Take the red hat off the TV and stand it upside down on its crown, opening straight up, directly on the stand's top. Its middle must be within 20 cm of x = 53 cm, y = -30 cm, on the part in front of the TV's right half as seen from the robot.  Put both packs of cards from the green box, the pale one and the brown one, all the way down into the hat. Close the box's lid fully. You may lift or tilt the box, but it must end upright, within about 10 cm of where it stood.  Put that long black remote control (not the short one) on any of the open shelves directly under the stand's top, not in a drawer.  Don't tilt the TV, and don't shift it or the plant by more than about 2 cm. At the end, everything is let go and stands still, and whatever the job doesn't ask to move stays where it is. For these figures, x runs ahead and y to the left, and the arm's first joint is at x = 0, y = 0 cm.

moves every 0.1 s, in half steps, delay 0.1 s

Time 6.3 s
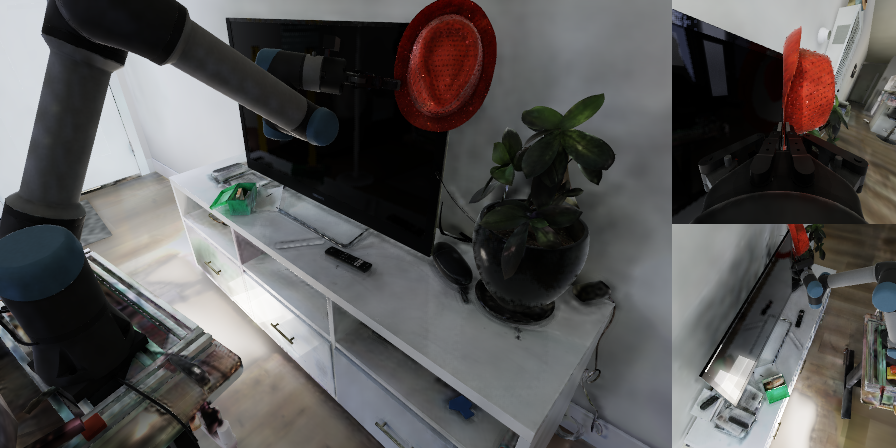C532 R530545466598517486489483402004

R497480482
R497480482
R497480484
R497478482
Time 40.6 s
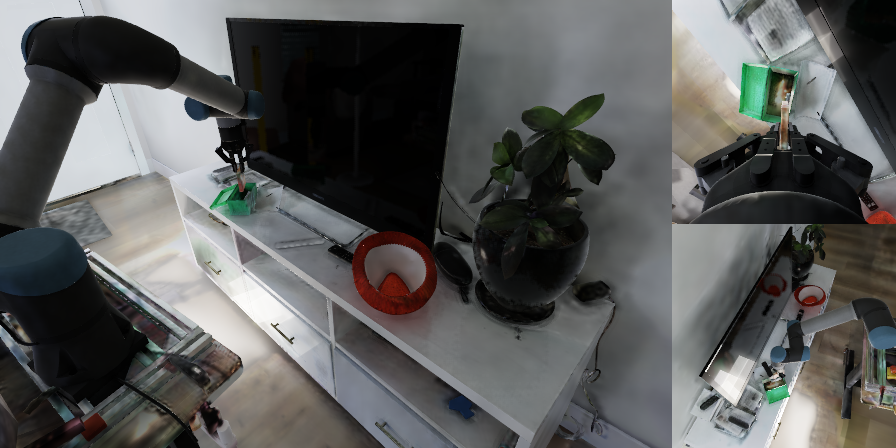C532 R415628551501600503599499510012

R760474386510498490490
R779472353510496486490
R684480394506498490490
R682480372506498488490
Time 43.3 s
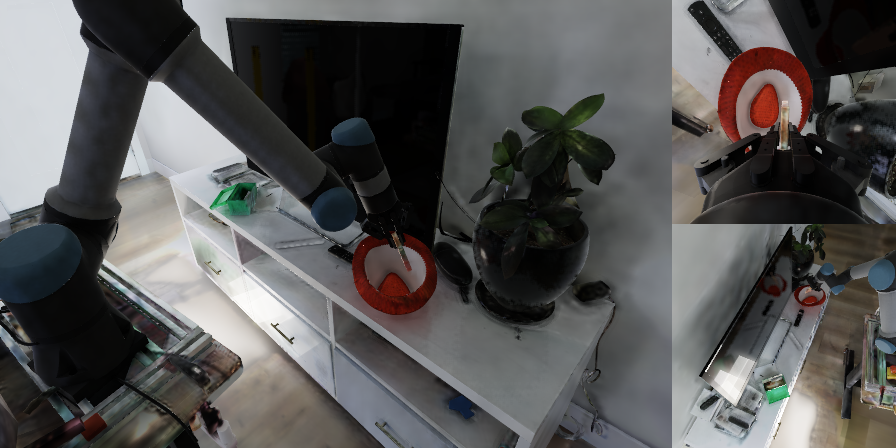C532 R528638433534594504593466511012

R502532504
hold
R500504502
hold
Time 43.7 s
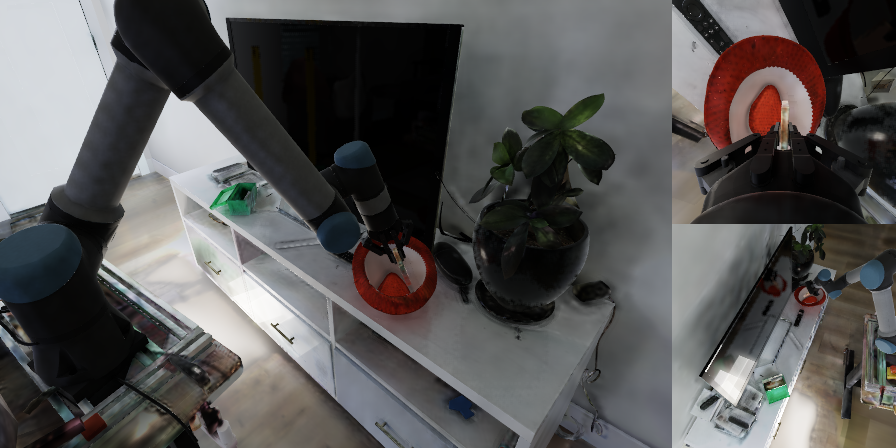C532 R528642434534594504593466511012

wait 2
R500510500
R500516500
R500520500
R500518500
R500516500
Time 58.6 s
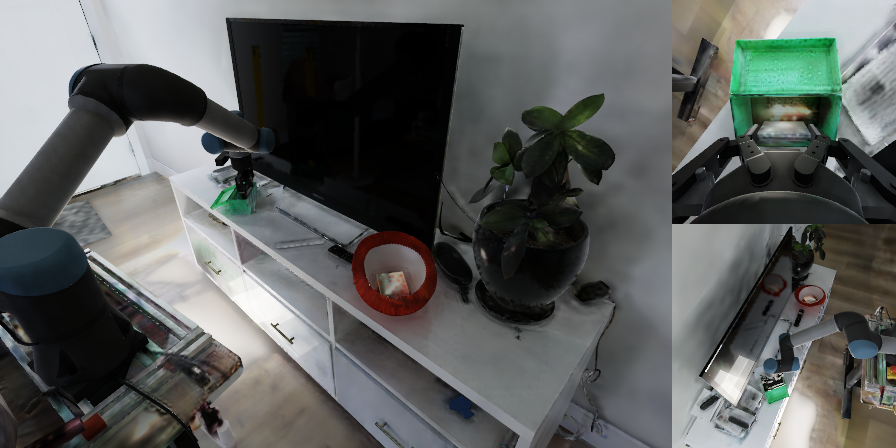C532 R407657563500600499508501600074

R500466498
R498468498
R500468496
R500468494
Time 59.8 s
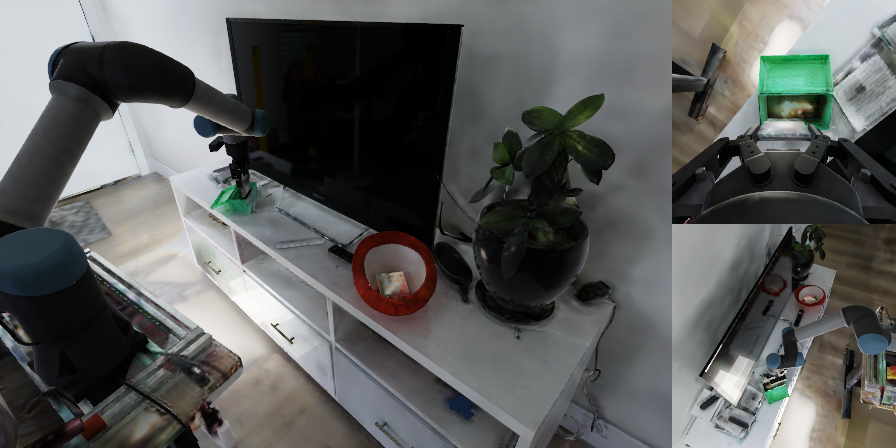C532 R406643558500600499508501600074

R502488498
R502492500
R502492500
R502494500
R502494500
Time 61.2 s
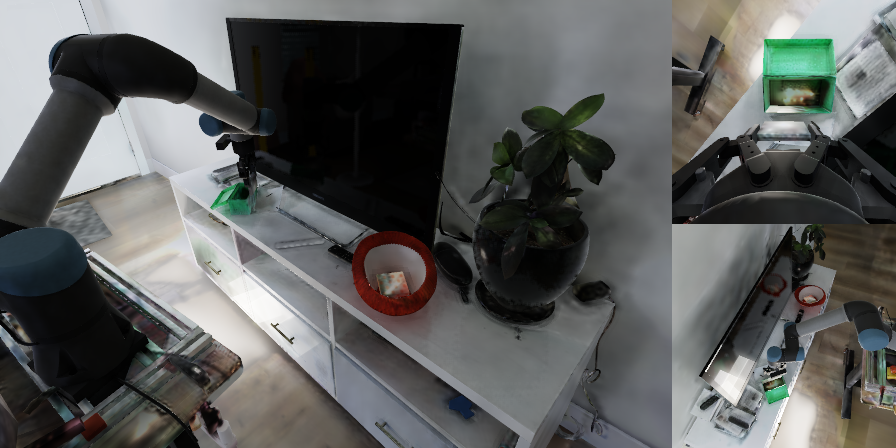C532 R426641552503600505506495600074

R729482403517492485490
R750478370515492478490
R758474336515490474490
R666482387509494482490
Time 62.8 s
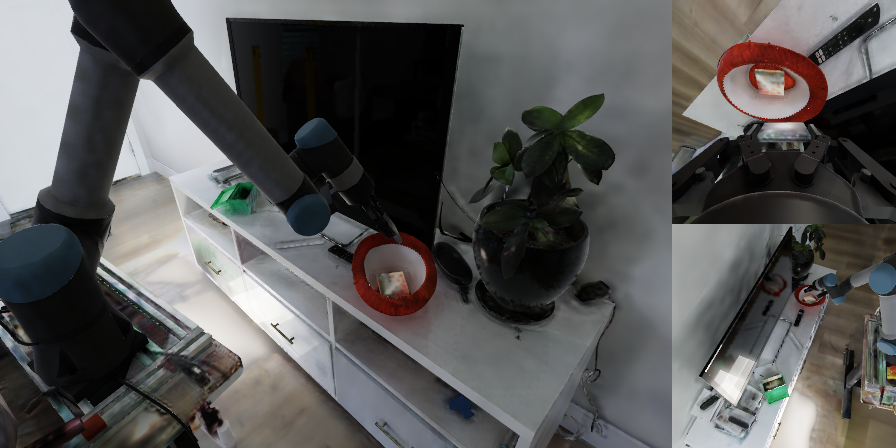C532 R524622435555583508488499599074

R503494466
R502500492
hold
hold
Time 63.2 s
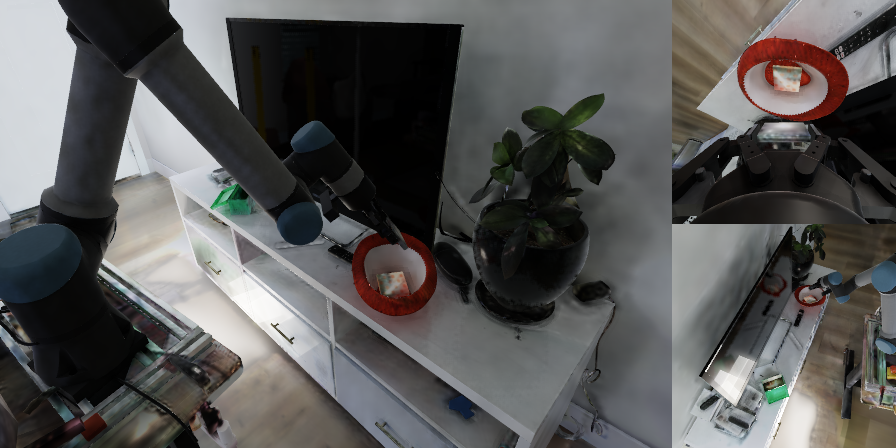C532 R524621431557582507488500599074

hold
R504534504500502500490
R512608510500506500490
R510676512500510500490
R502668510500510500490
R496594504
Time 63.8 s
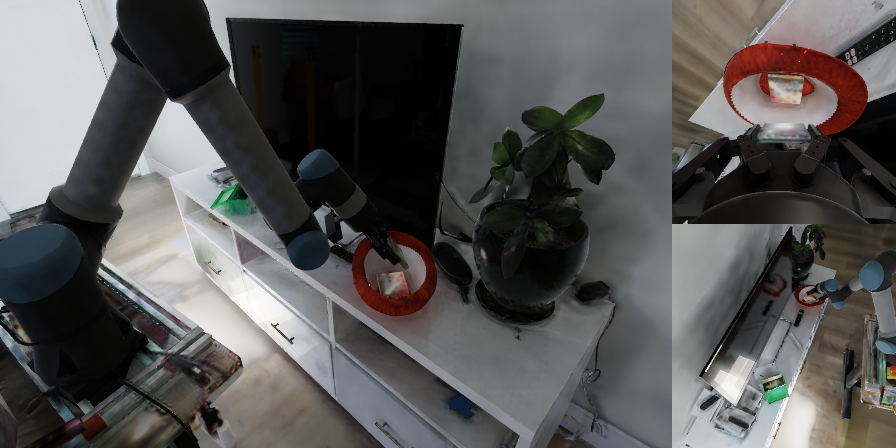C532 R525644432557582504493500600074

R498528504
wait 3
R502508502
R500516500
R500520500
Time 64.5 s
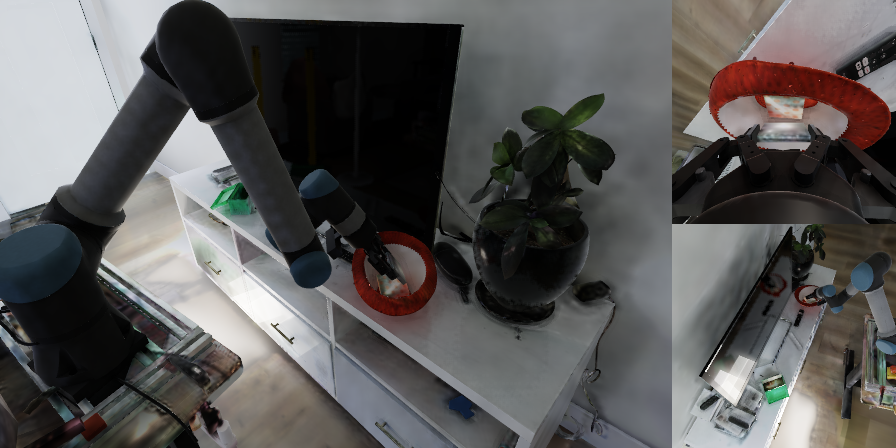C532 R525648433557582504494500600074

R500520500
R500518500
R500516500
R500510500
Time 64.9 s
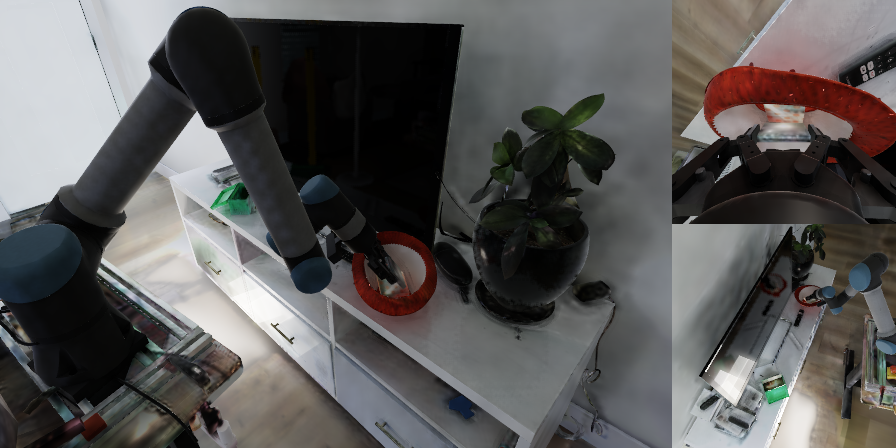C532 R525652432557582504494500600074

R502504500
R500502500500500500514
R500502500500500500511
R500502500500500500511
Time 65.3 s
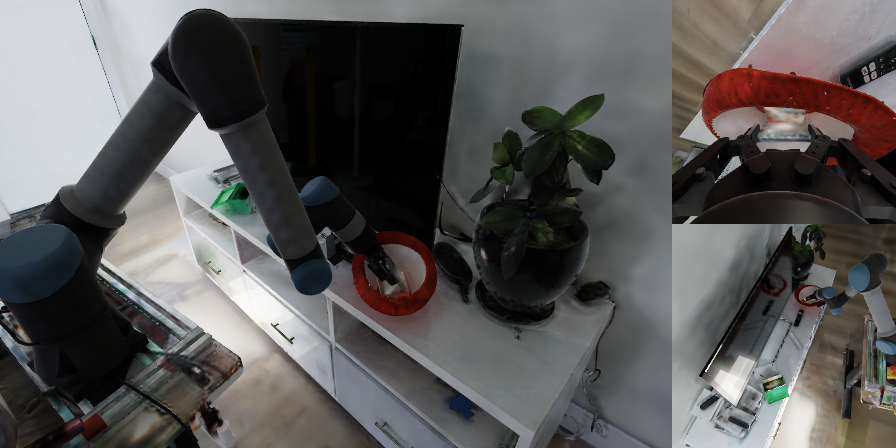C532 R525652433557582504494500600078

R500502500500500500507
hold
hold
hold
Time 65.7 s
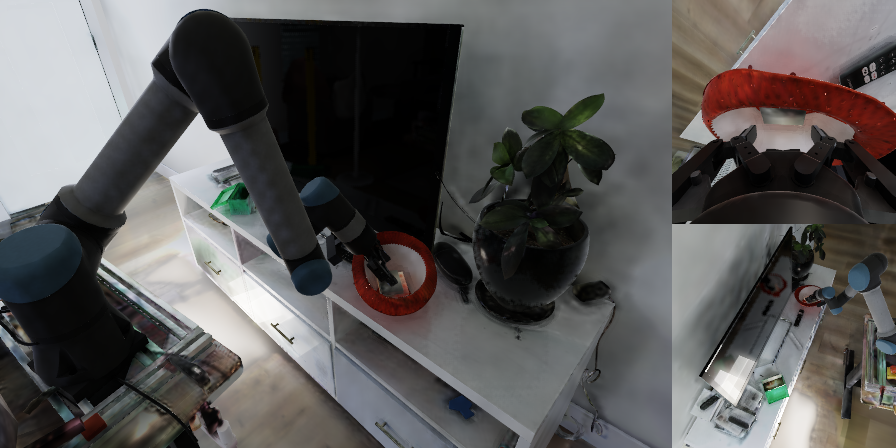C532 R525652432557582504494500600084

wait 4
R500488500
R500476500
R500464500
R500474500
R498476498
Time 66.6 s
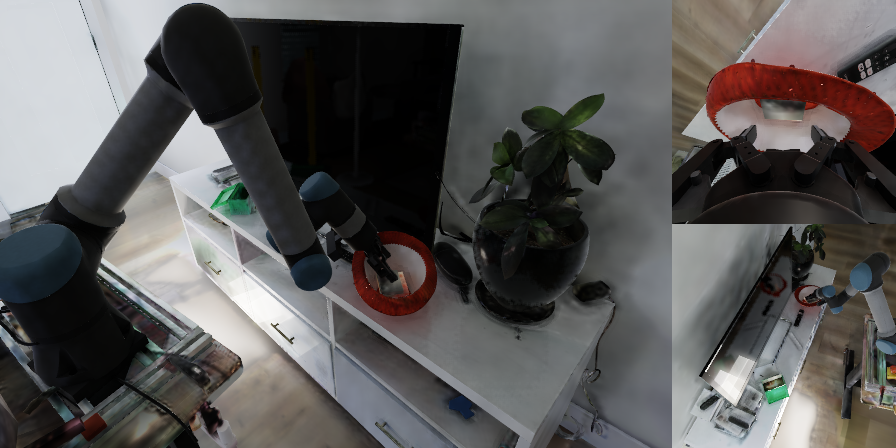C532 R525648433557582504494500600084

R496478496
R492468494500500500493
R490468492500500500493
R488466490500500500494
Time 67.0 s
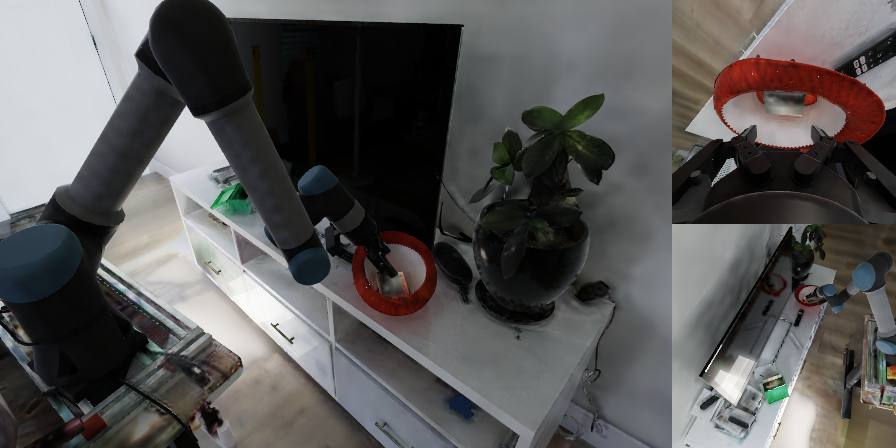C532 R525644432557582504494500600078

R492476492
R490474492500500500485
R490474492500500500485
R486466490500500500486
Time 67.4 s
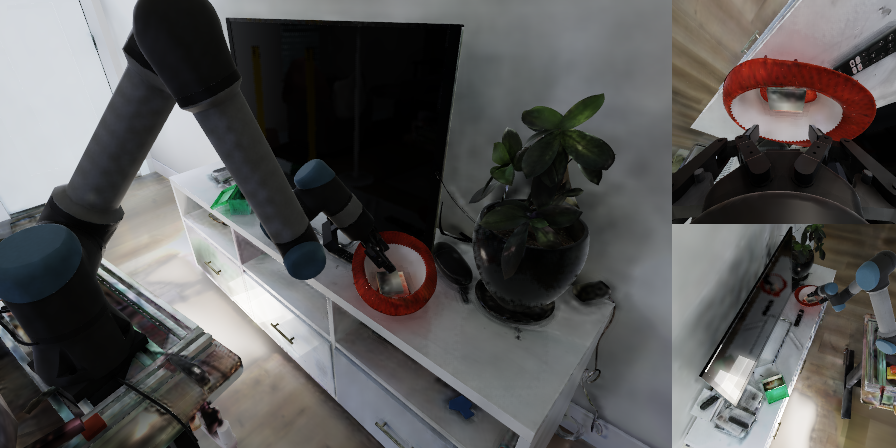C532 R523640431557582503494500600063

R488466488
R486466488
R488466488
R486466490
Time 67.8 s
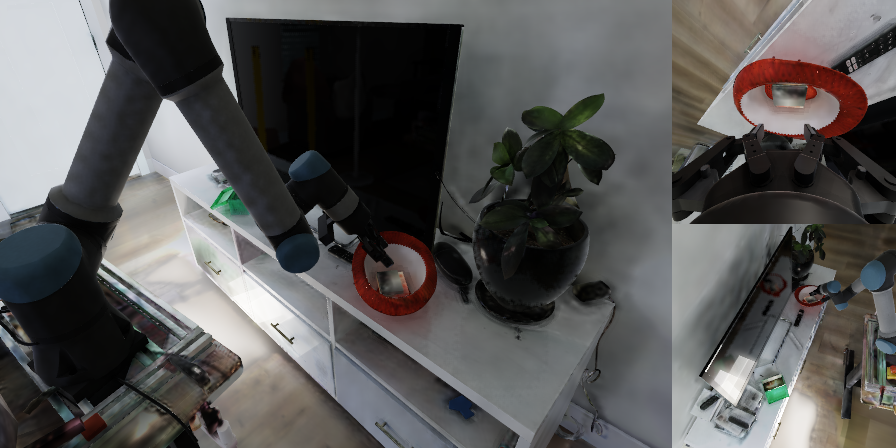C532 R521634429557582503494500600063

R488468490
R488472490
R490474490
R492482494
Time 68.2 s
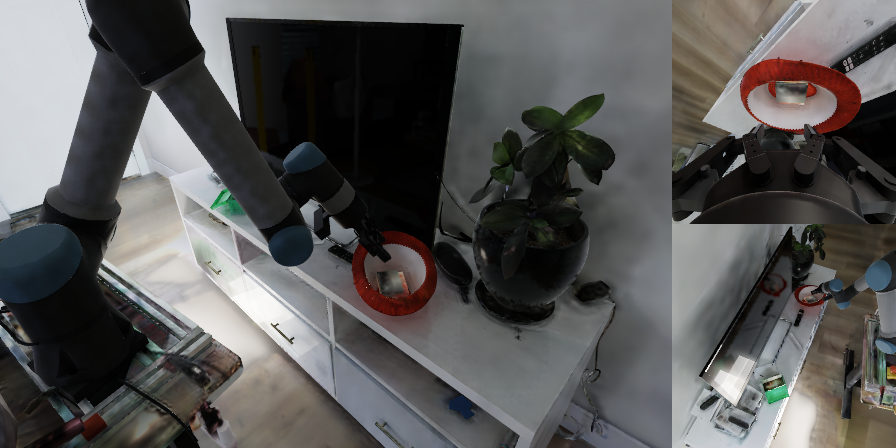C532 R519630427557582503494500600063

R496490496
R498498498
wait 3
R498500502
R498502508500504502500
R495508518502510506500
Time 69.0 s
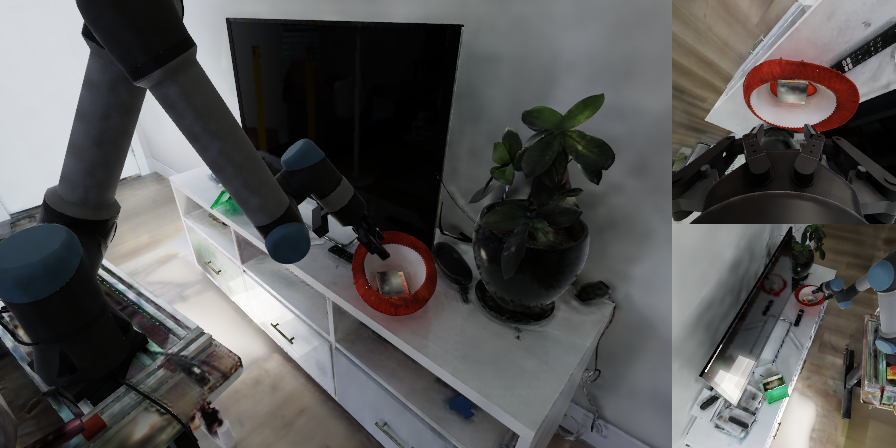C532 R519629427557582503494500600063

R493514528502516510500
R491518538502520510500
R486520548502524512500
R482522555500530512500
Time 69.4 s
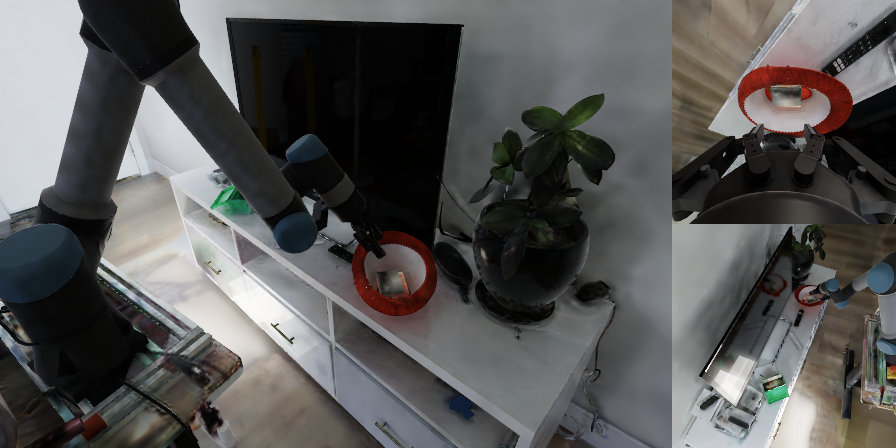C532 R517631433552585498506499600063

R478520561498532512500
R474518565496536508500
R470514569494536506500
R466510571492538502500
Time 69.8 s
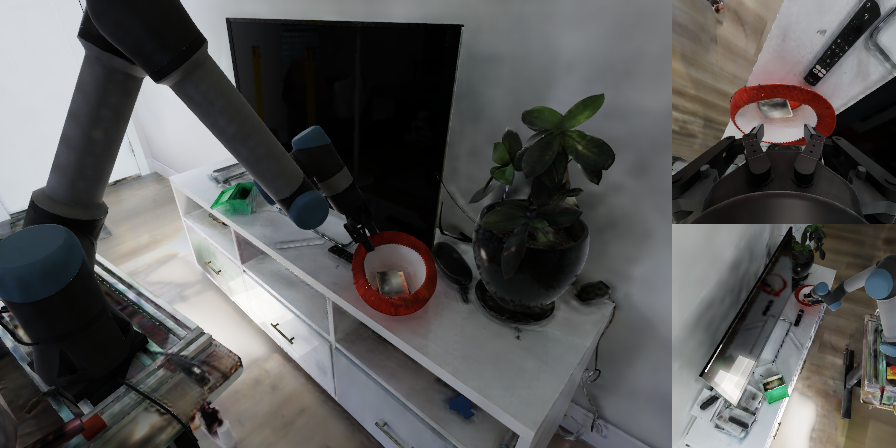C532 R512634445544588484530502595063

R462504575490536500500
R458498575490536496500
R453492577488534492500
R454486575488532488500
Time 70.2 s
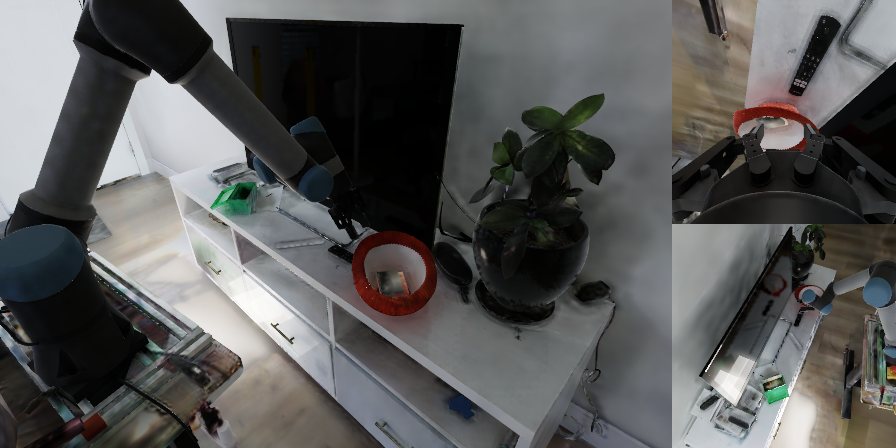C532 R505634457541586470548507587063

R452482572489528484500
R452478570489524482500
R452476566489520480500
R456474563491518480500
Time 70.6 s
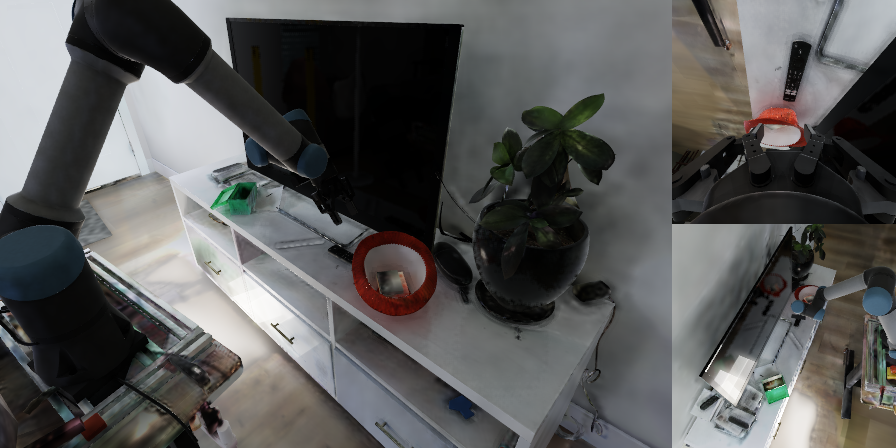C532 R497630469545579457562507578063

R460474557493516480500
R464476549495512482500
R471480541497508484500
R477486531496504488500
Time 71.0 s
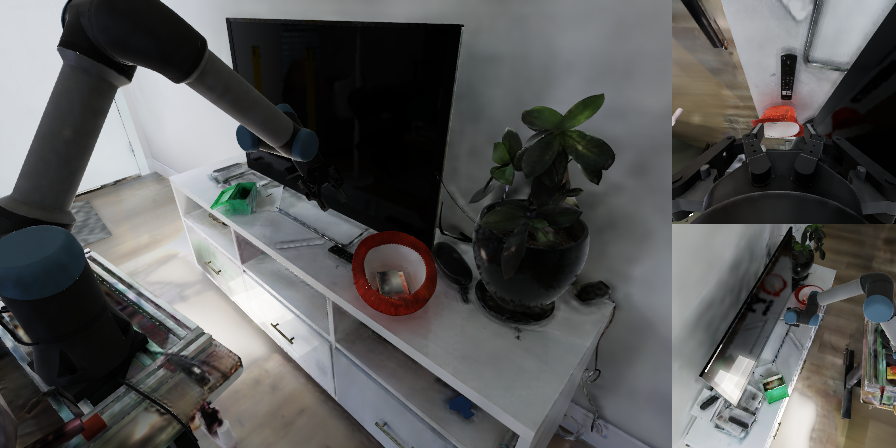C532 R490625478549572451569502572063

R485492522498504492500
R494498512
R498502504
hold
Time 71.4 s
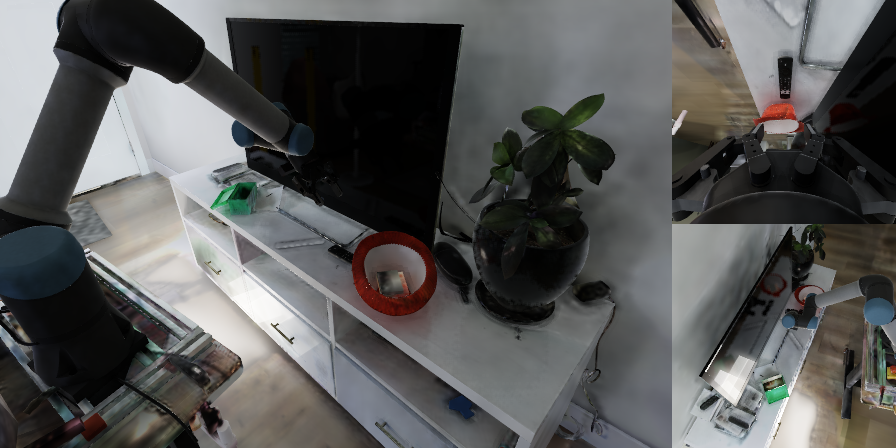C532 R488623480551570449571500571063

hold
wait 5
R504542504
R508638510
R504728506500498500500
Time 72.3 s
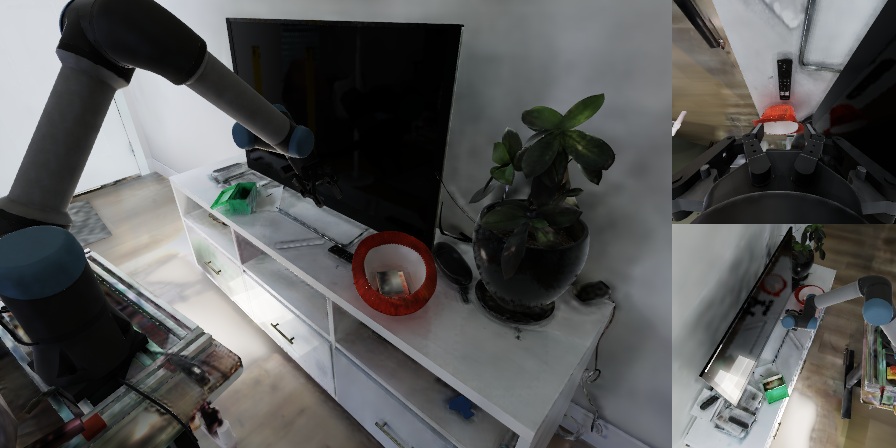C532 R489632481551569449570500571063

R498718498
R496620494
R498532496
hold
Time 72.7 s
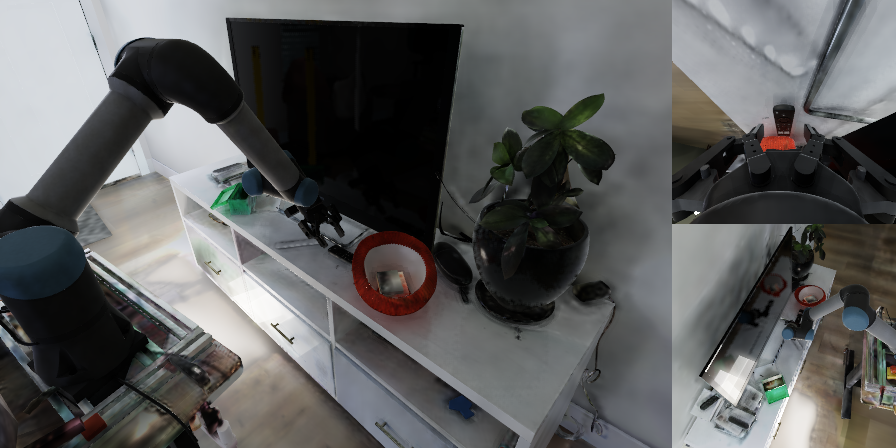C532 R489659481551569450570500572063

hold
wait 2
R502506498500500500489
R504514496500500500489
R504522494500500500487
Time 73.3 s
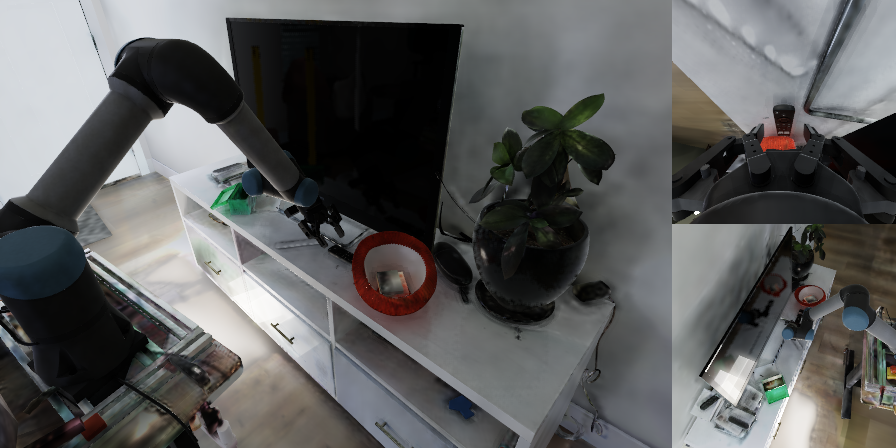C532 R489660481552569450570500572052

R504522494
R502524496
R502526498
R502526498
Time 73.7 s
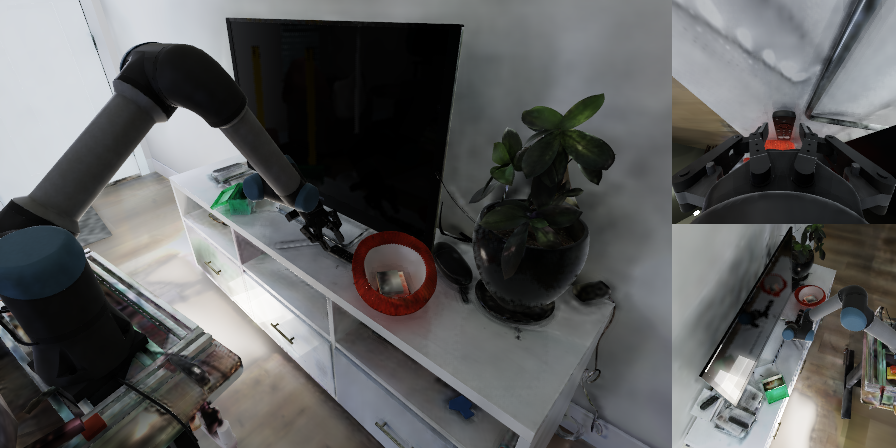C532 R489663480552569450570500572049

R502522498
R500514498500500500460
R500508498500500500460
R500504498500500500460
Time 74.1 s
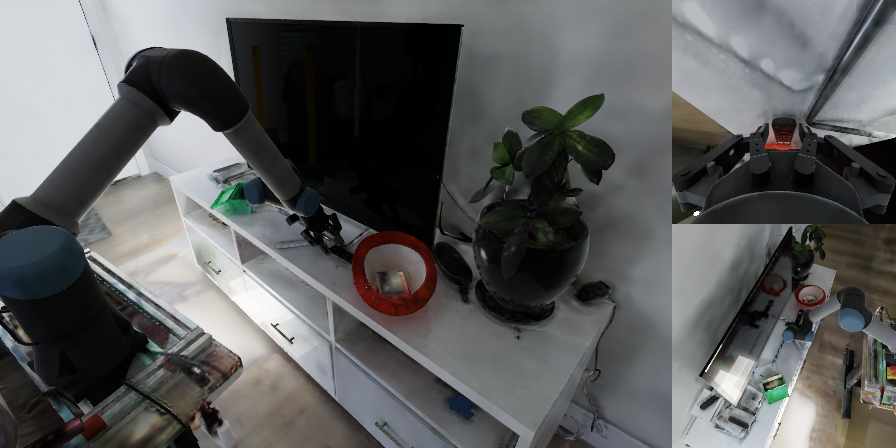C532 R489666480552569450570500572034

R500504498498500502465
R500506498498500502465
R500506498500500500465
R500504498
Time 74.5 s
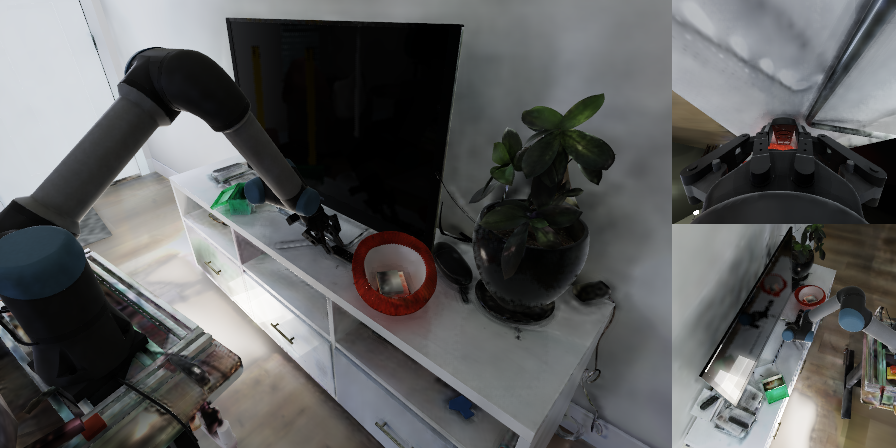C532 R489666480552569450570500572035

R498504498
R498506496
R498504496
R498496498
R498486498
R494480498
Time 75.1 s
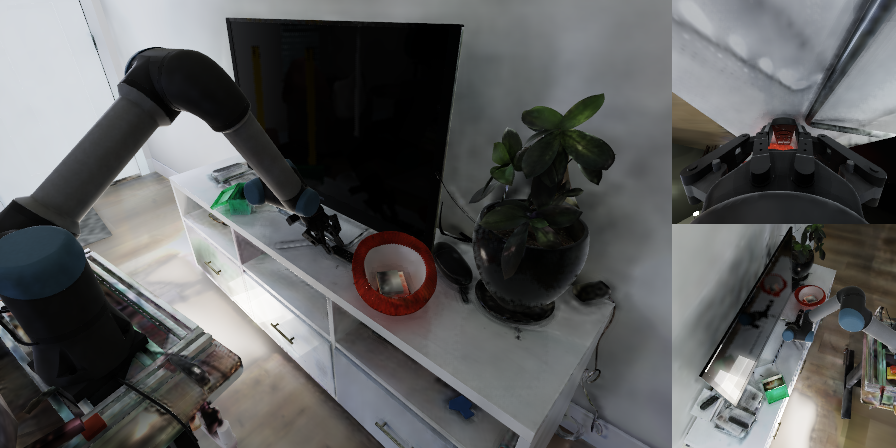C532 R489665480552569450570500572035

R490476498
R484478499
R482476501
R482478501
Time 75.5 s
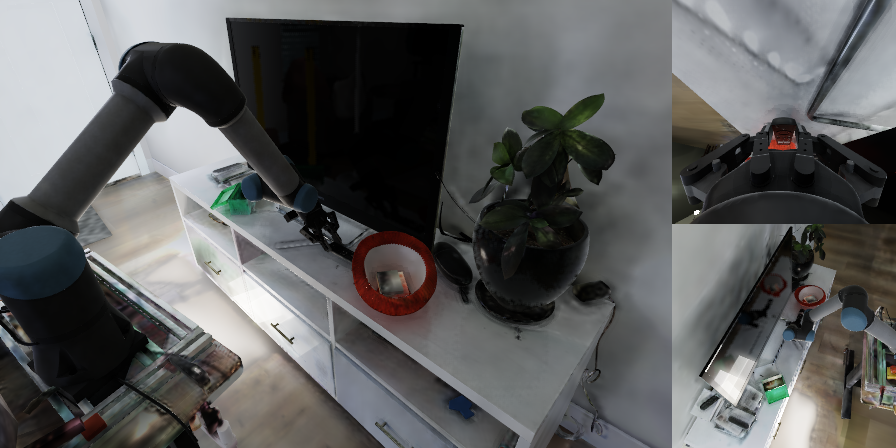C532 R487662480552569450570500572035

R482478501
R482478501
R482476501
R482476501
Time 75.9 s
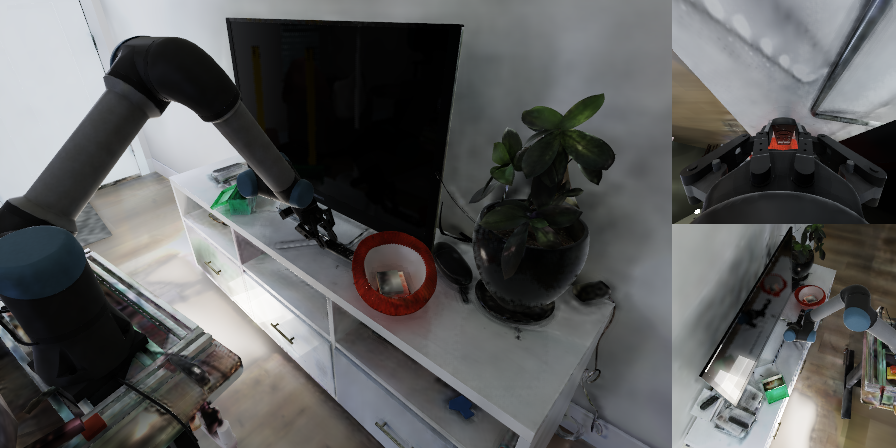C532 R484659480552569450570500572035

R482476501
R488482504
R494488502
R498494502
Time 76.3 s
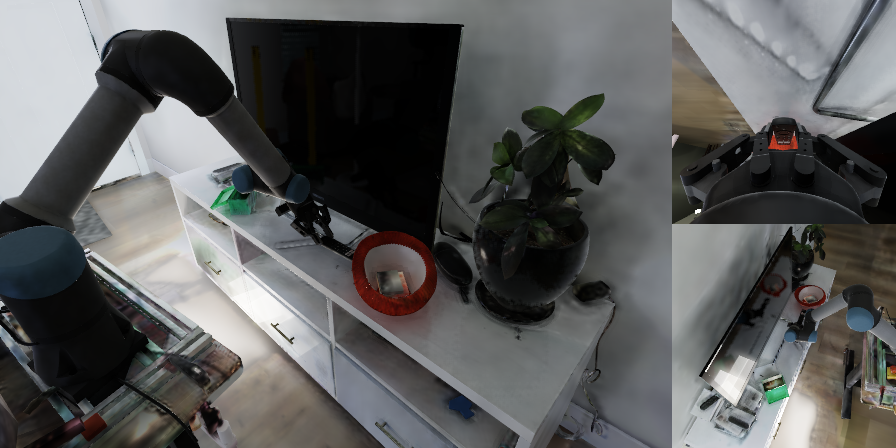C532 R482656480552569450570500572035

R498496502
R500494504
R500494504
R500496502
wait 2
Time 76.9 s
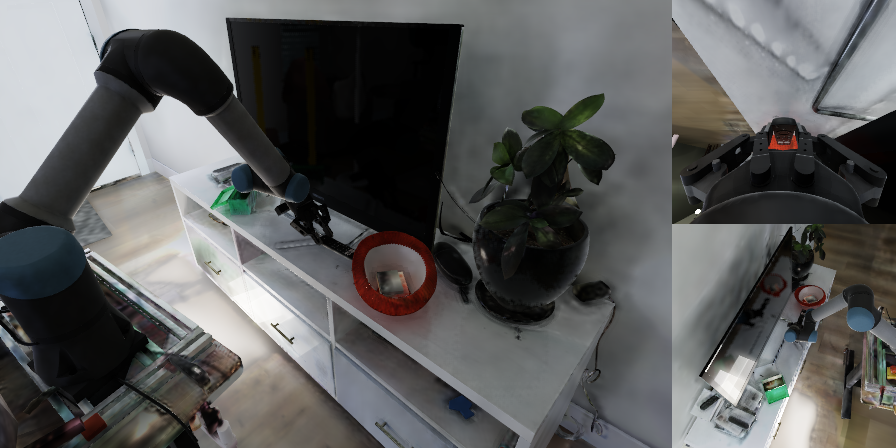C532 R482656480552569450570500572035

hold
R486504498500498500490
R448512486500492500490
R395522467498484500490
R352526443498478500490
R330522422498474500490
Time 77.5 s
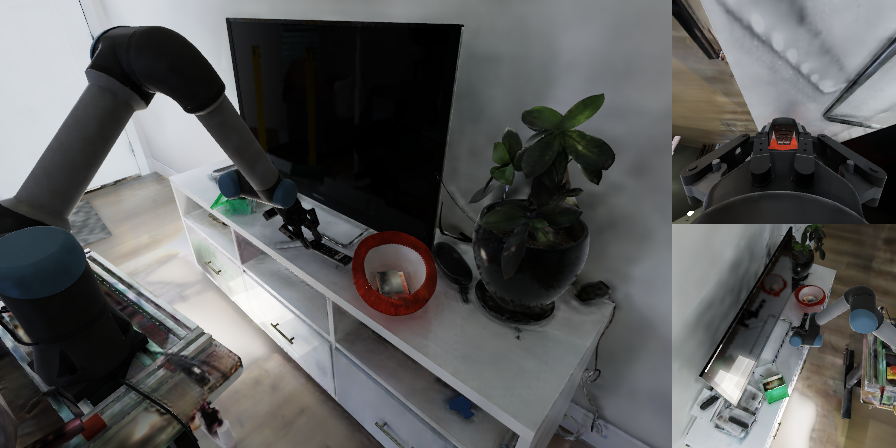C532 R466659475555569454564500577035

R331512408500472498490
R347502403500474498490
R379496412500478498490
R424494437498486500490
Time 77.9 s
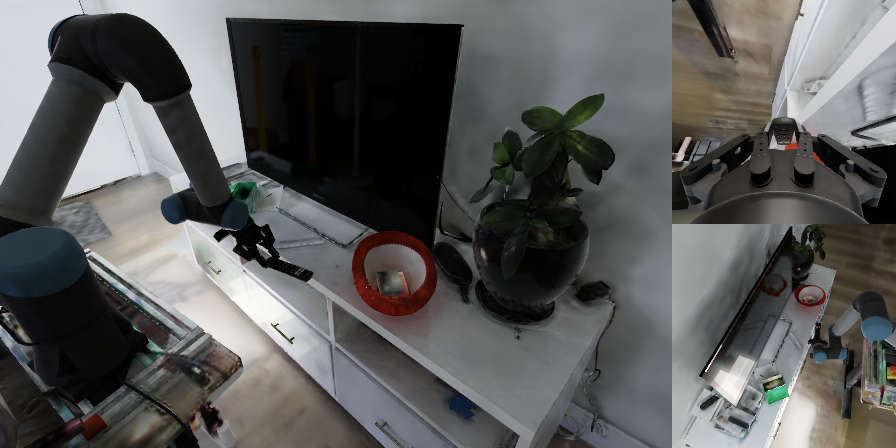C532 R438660458563569463551500586035

R467496471498494500490
R492498492
hold
hold
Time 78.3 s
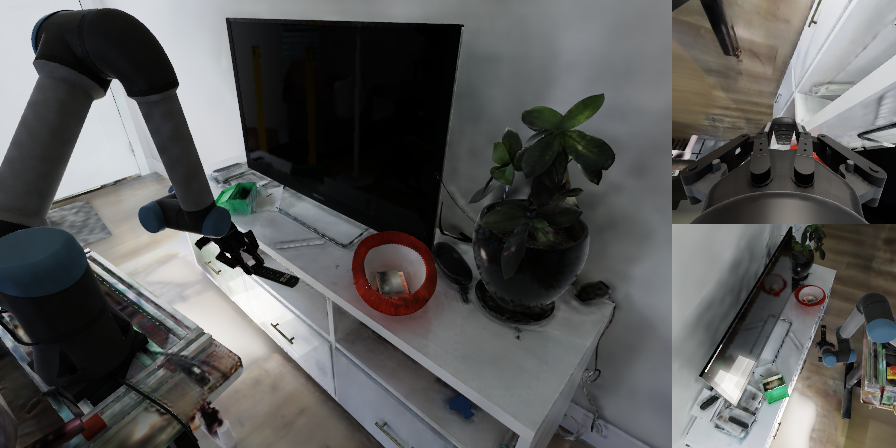C532 R434660454563569464549500587035

hold
R493518516502494502490
R474570551506484512490
R447634590509470522490
R422678610509462530490
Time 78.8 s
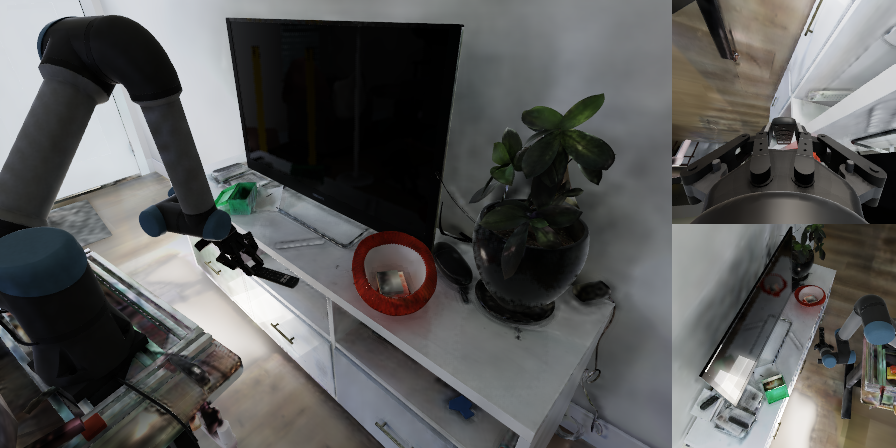C532 R430670462562573472541500591035

R415676597509460528490
R434630566507472520490
R467566527504486510490
R492520506
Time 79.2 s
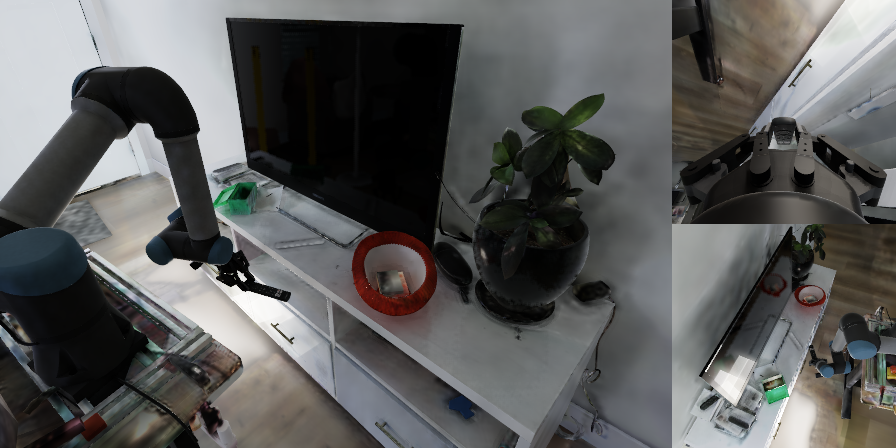C532 R418694476555582487523500597035

R498504498
R498504498
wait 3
R506506506500496498490
R521518529500488496490
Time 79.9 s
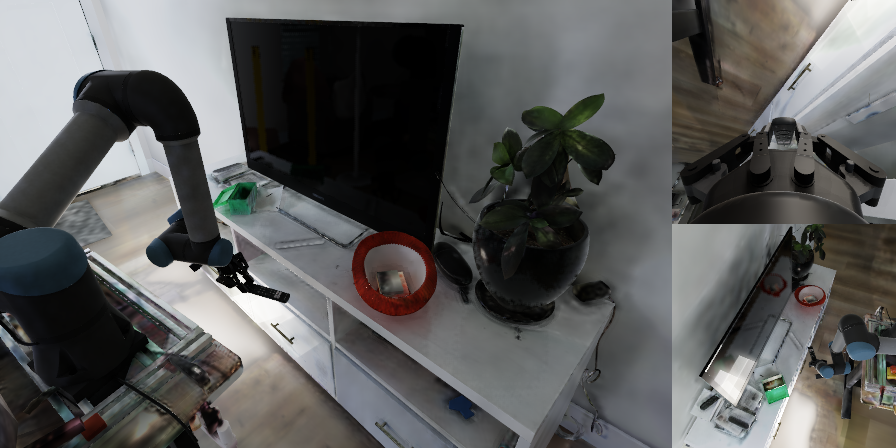C532 R418694476555582487523500597035

R540534555502478494490
R557550578502470490490
R569558584502466486490
R575560581501464482490
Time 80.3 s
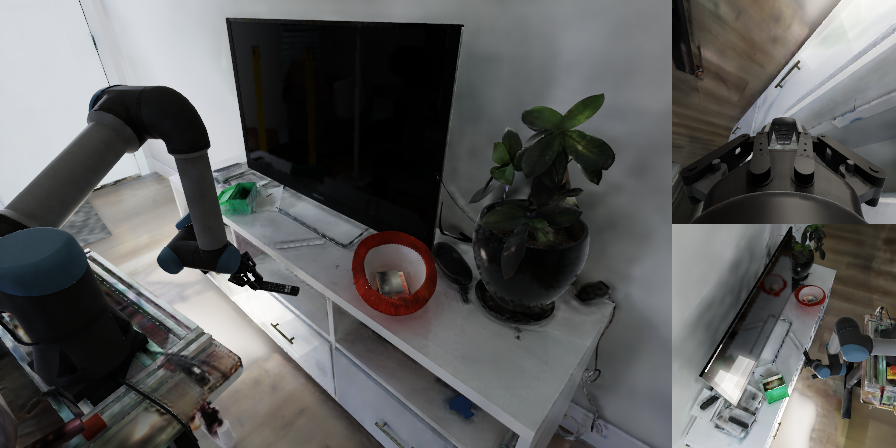C532 R427702488561579498506498600035

R574556568499466480490
R564550552497468478490
R551540536497476482490
R533528519496484488490
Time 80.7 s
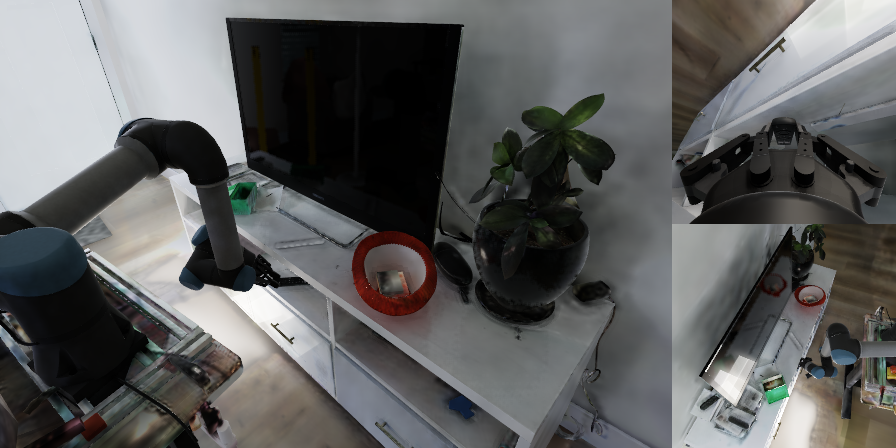C532 R439711499570571511486499599035

R516512509498494494490
R506504500
hold
hold
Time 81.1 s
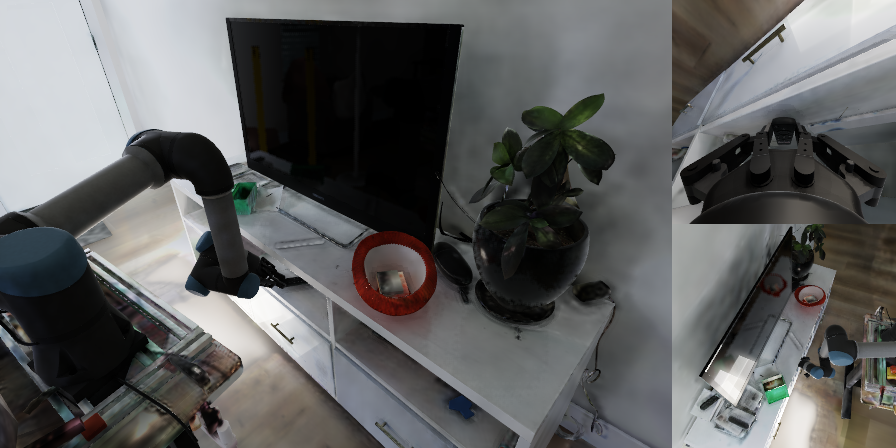C532 R441712500571569512483500599035

hold
R500510498
R500518500
R500522500
R500518500
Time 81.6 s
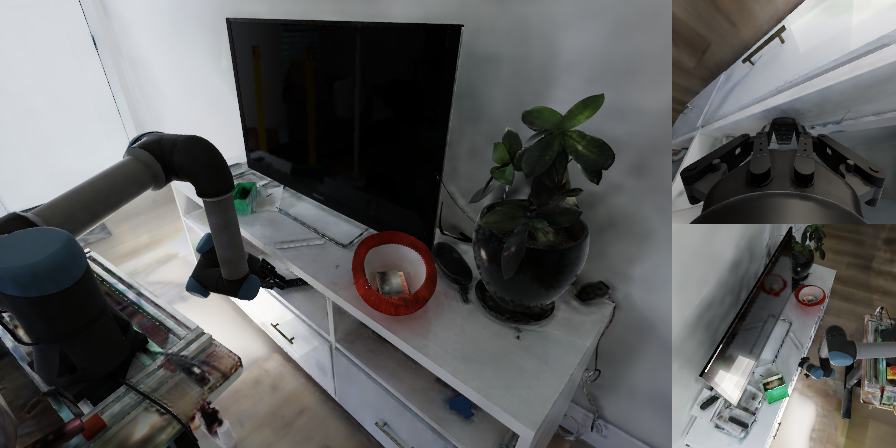C532 R441715500571569512483500599035

R500510498
R500504500
R500502500500500500521
R500502498500500502521
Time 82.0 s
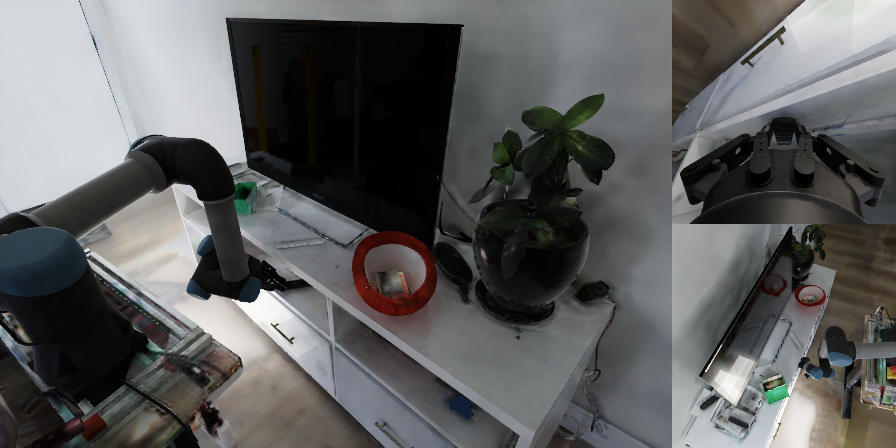C532 R441716500571569512483500599035

R498502498500500502521
R498502498500500500516
hold
hold
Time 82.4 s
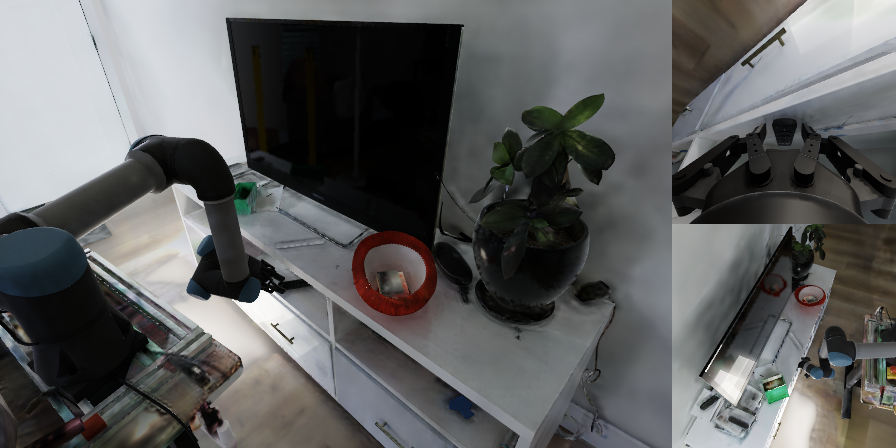C532 R441716500571569512483500599056

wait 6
R492492500
R482484497
R474478497
R480484497
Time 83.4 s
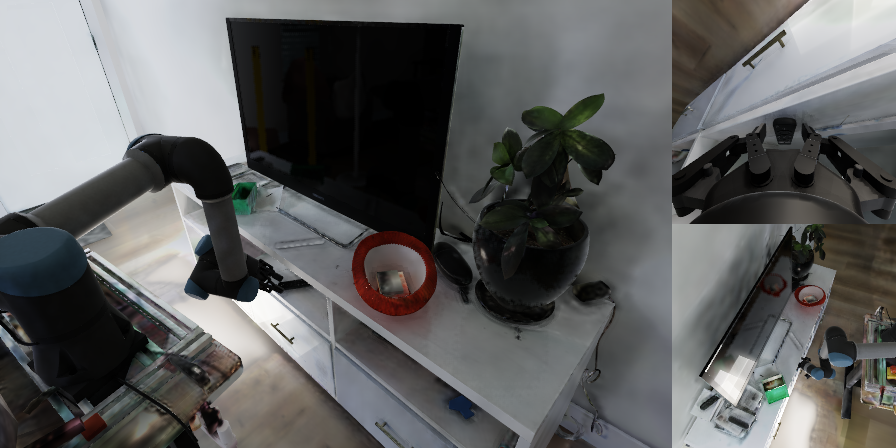C532 R438714499571569512483500599056

R484484499
R484482497
R482474499500500500490
R484474499500500500490
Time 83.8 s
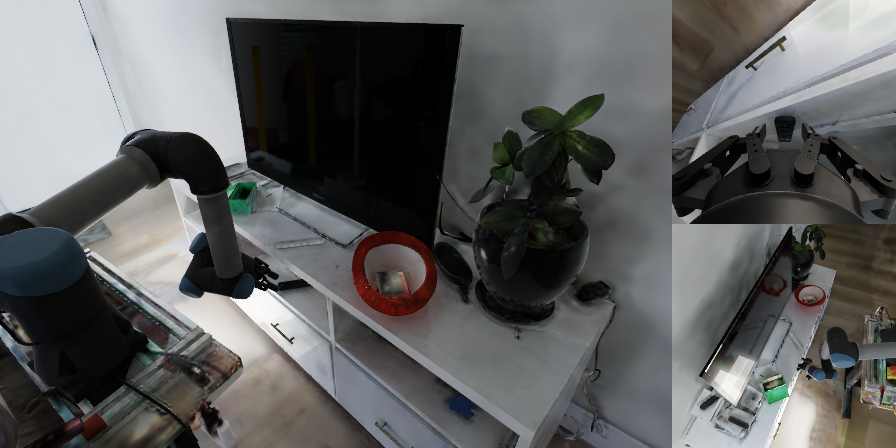C532 R435711499571569512483500599055

R486470500500500500476
R486468500500500500486
R486466500500500500487
R490474502
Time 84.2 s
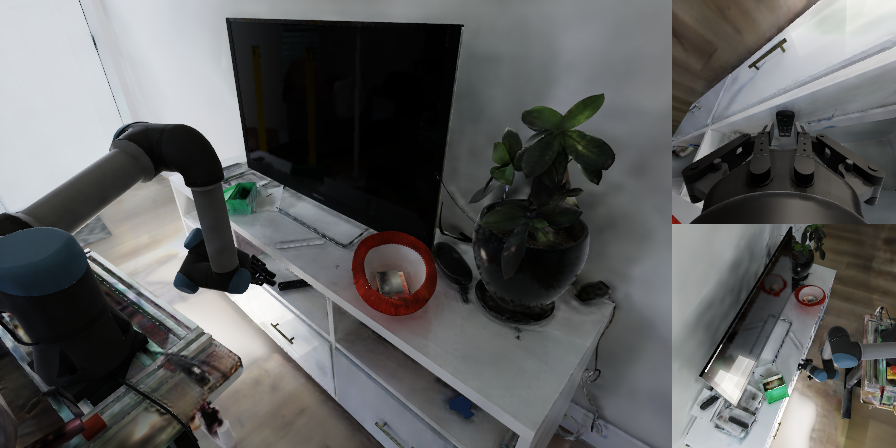C532 R432706499571570512483501599032

R494486500
R498496502
hold
hold
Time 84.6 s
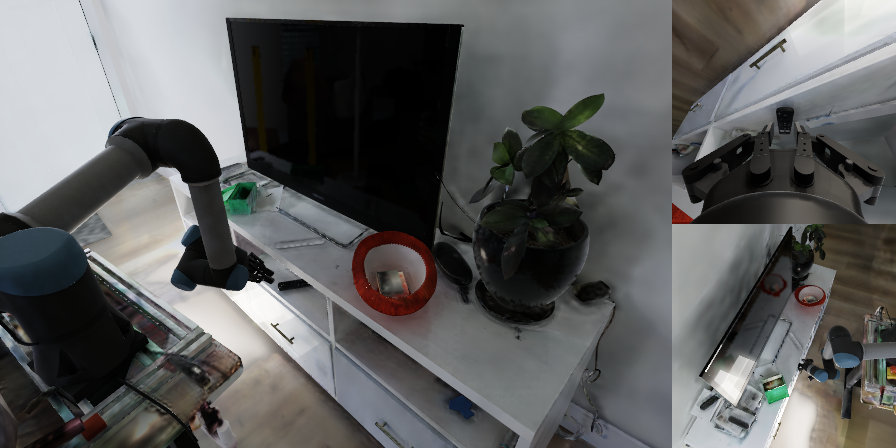C532 R432705499571569512483500599032

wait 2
R498498504504500500500
R491500516512498504500
R479500531524496507500
R465500545536492511500
R454496557546488514500
R444488564553484518500
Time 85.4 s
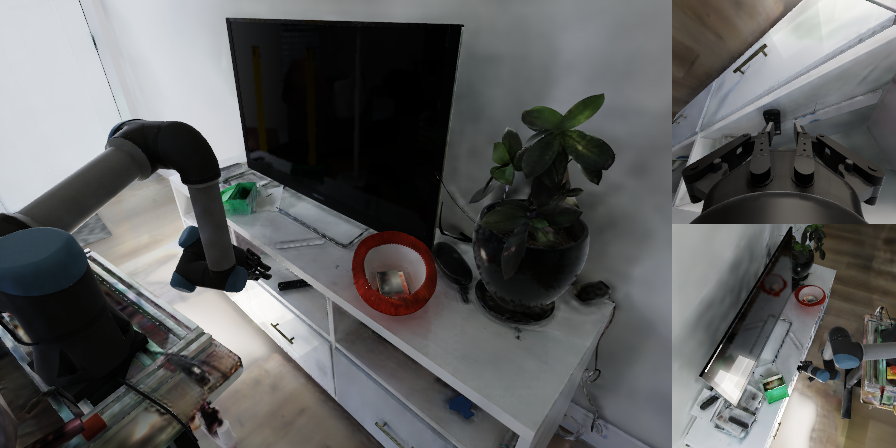C532 R427704506566569529480480596032

R434478568557480518500
R424466564559476518500
R418456557560474516500
R416448547558472514500
